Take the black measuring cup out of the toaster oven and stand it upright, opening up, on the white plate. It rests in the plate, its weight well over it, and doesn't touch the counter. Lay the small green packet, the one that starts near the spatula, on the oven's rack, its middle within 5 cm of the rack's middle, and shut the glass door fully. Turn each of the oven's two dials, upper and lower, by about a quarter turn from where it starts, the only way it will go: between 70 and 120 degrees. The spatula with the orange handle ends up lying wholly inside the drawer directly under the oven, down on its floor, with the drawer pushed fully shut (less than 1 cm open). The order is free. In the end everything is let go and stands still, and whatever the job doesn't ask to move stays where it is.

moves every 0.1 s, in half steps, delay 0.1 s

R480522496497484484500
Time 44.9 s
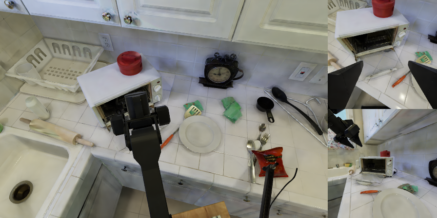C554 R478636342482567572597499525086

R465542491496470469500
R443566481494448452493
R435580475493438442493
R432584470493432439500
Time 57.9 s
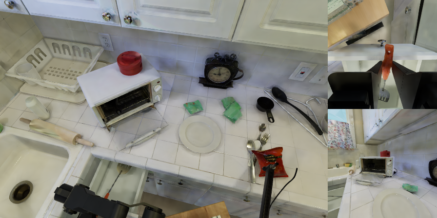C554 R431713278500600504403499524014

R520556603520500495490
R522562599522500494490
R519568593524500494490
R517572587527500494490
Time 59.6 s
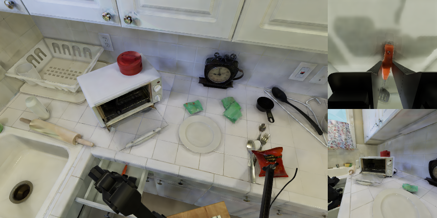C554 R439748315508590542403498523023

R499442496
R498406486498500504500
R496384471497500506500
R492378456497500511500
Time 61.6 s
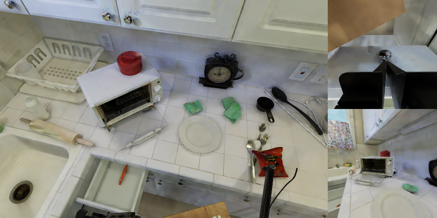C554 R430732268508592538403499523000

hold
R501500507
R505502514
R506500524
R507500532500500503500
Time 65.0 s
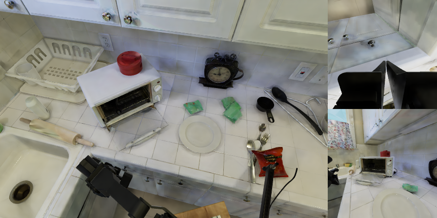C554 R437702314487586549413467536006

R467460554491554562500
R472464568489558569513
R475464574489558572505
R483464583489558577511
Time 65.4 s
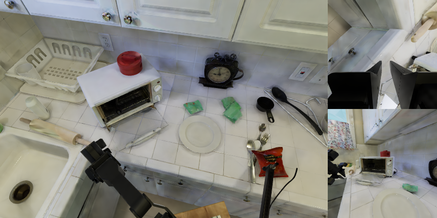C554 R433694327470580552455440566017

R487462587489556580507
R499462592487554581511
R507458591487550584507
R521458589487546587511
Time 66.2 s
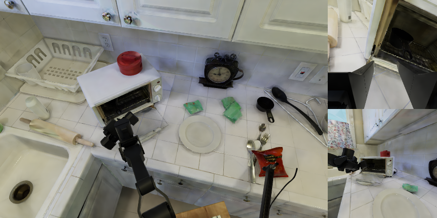C554 R441679363444536574571476566045

R536478534493512549500
R515488514497504521500
R506498503498500507500
hold
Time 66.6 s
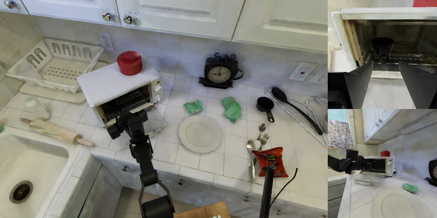C554 R448676369442522579581501559049

hold
hold
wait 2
R485502522506500503500
R467510541510498508500
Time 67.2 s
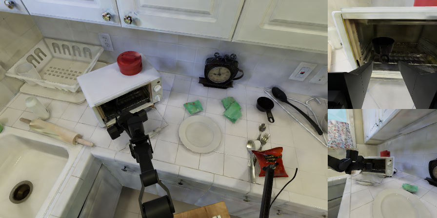C554 R447676370442522578580501559049

R459510550510498508500
R463502549507498505500
R465498545503500503495
R467494544501500501495
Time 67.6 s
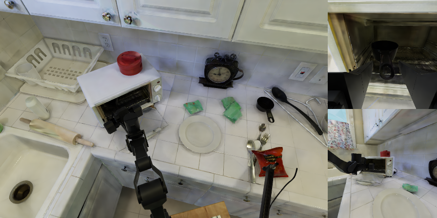C554 R440678379440515578579500561048

R480494526500500500460
R492500510500500500460
R500502503499502501471
R500502503499500501474
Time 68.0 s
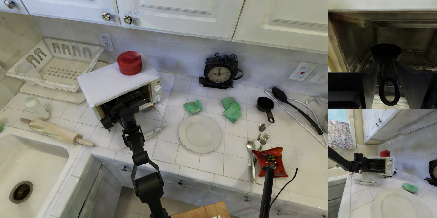C554 R436677383440515578579501561026

R501500501500500500474
R500500500500500500474
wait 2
R503492497
R505480493
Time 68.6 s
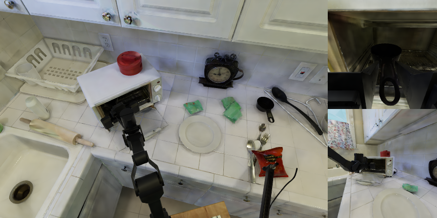C554 R436677384440515579580501561026

R532484458500502500490
R560490427500504500490
R575498410500506500490
R574498406
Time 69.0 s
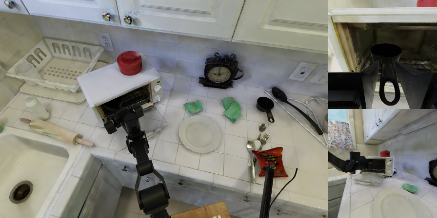C554 R444675374442516580581501559026

R585498418500508500490
R590498430500512500490
R607500460501524499490
R624508485501534499490
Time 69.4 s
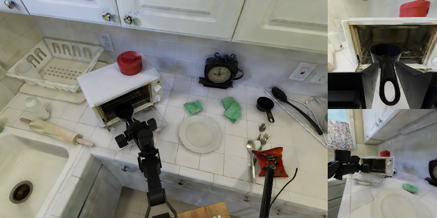C554 R462674358448515584585502553026

R640508500500542500490
R646510503500544500490
R649508495503546500490
R649510487501546501490
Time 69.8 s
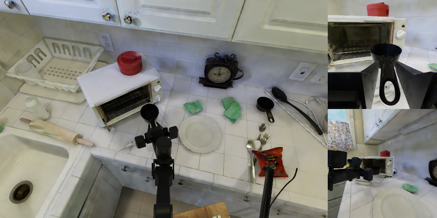C554 R490676356473516595596501527026

R647510475500548500490
R645510464500548500490
R639512451501548499490
R635514443501548499490
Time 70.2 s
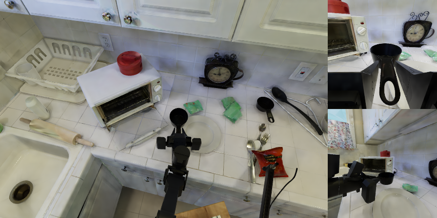C554 R519679349506516599600501494026

R603532450501538501490
R573548461501528501490
R534554481501512499490
R514556495
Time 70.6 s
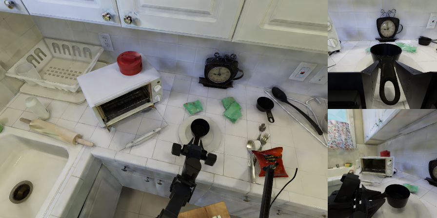C554 R538687340529515594595501470026

R501534501
R500516500
R500506500
hold
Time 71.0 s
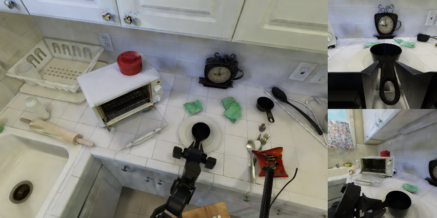C554 R539693339530515594595501469026

hold
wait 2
R500500500500500500519
R500500497500500500519
R499476493500500500518
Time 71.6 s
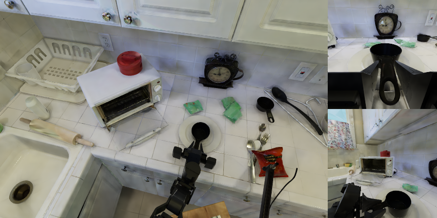C554 R539693339530515594595501470036

R496452490
R501434504497502506500
R509428519492504510500
R524446565483508520512
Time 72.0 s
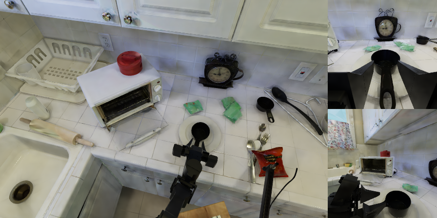C554 R538684339530517594595502469044

R536470602476512527512
R533488626470516530514
R523500630467518529507
R509514632463520525514
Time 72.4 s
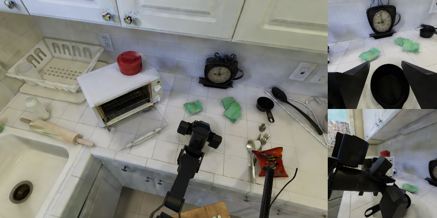C554 R544679360533539586591512459063

R499522630462522521508
R481538622458524516514
R464552613454526512508
R463546576464520505508
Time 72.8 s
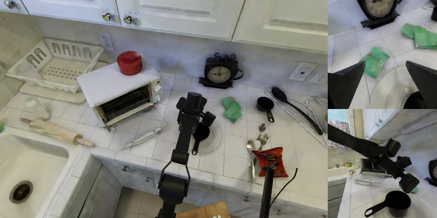C554 R541688388539569561580507440084

R471534548476514500500
R489514521490508498500
R495500507
hold
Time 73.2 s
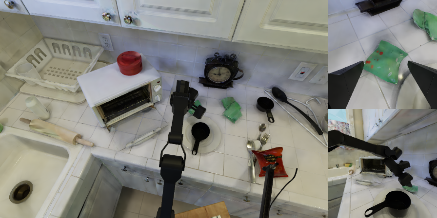C554 R537693393543575550576500435084

R503496500
R500496500
R503496500
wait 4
R511510509500500500480
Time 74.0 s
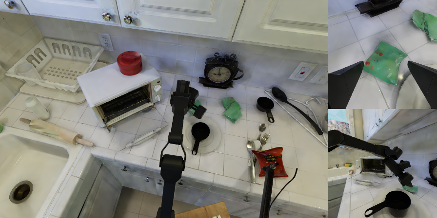C554 R537692393543575550576500435084

R520520519500500500480
R517528519500500500482
R512528513
R505530509500500500495
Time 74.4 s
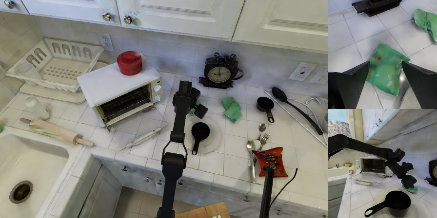C554 R540696396543575551576500435056

R501530504500500500505
R501522504500484500500
R500510506499468499500
R500508508497450500500
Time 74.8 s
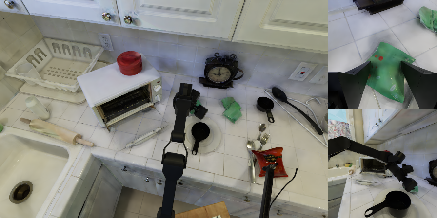C554 R541699398540574554580501440056

R499508511497442497500
R501508513497436497500
R499508511497436497500
R499504511499436499500
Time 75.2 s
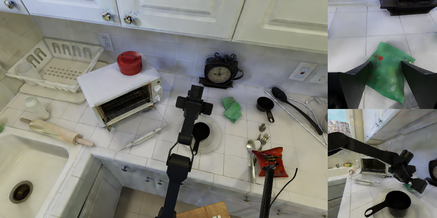C554 R542699401517574565597500476056

R498506510499436499500
R498506507499452499500
R500510503497468500500
R497490497496494501500
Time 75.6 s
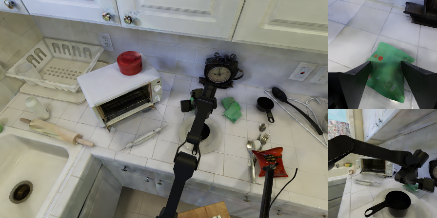C554 R543699404491574567599499513056

R499470490496512501500
R495468486494542503516
R492474485494566503516
R491484484494580505521
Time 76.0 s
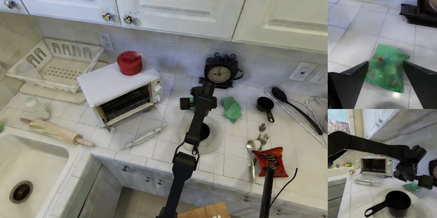C554 R542694401501576564600501498070

R492488483491582505512
R496494487494550503506
R497498494499518501500
R501506499
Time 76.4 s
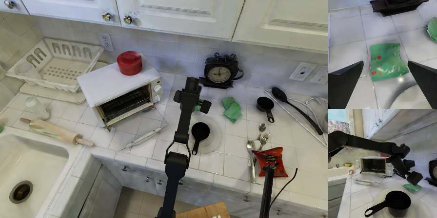C554 R540692398527579555590500456085

hold
hold
hold
hold
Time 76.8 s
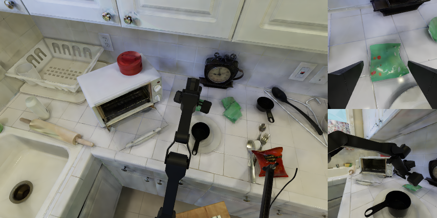C554 R540692398526579555590500456085

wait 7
R507522505515482492500
R514550509529466487500
R512556511523474490500
R507550507507490496500
R500522506500498500495
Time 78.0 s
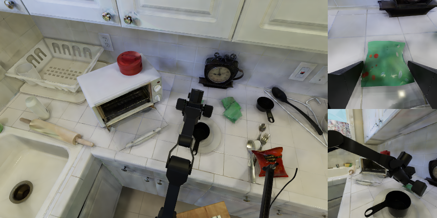C554 R542701399521570568595501470085

R503510503500500500495
R501500501500500500492
R499502501500500500492
R499500501500500500495
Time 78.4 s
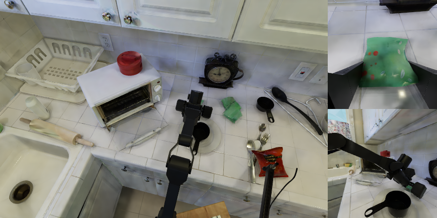C554 R542703400521570568595501470073

R500500500500500500492
R500500500500500500492
R500500500500500500492
R499500501500500500492
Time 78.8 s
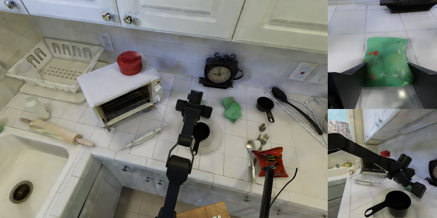C554 R542703400521570568595501470063

R500498500500500500495
R500500500500500500492
R501500499500500500495
R499480493504500499495
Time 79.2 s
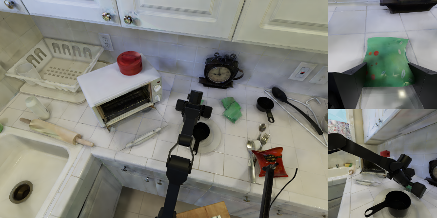C554 R542703400521570568596501470062

R495460488507500496506
R474442477513494496500
R453436472517488498500
R413446460518478500500
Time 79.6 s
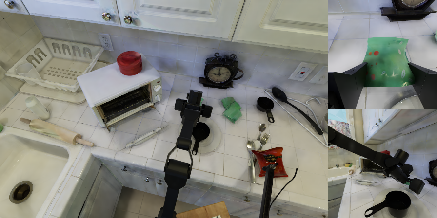C554 R539695397521565573596501472062

R382458450518470502500
R367470442521464503500
R369472441521462503500
R368474444524460503500
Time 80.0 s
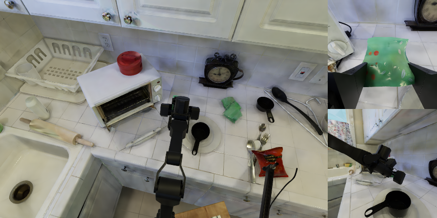C554 R516686387503554584600505493062

R367474445525458501500
R364472453530454503500
R362468460530452503500
R368466476530456503500
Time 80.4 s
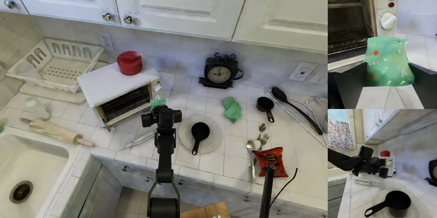C554 R486680378472535589596505528062

R375468489528460504500
R390480516522470504500
R403496533517480504500
R416506554511488503500
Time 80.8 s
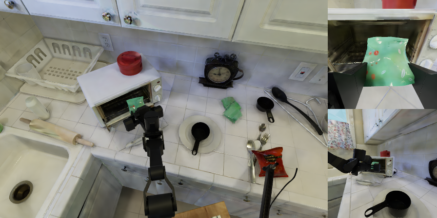C554 R465676379452521585587501549062

R423510567508492506500
R434512565507494505500
R444514561504496502500
R456514553
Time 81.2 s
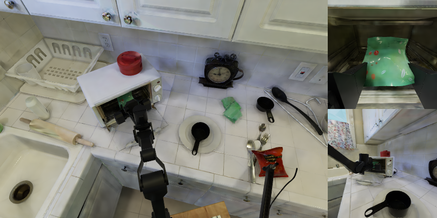C554 R449679393447515583584501554062

R466514549
R480510532
R489506518
R494502505501500501524
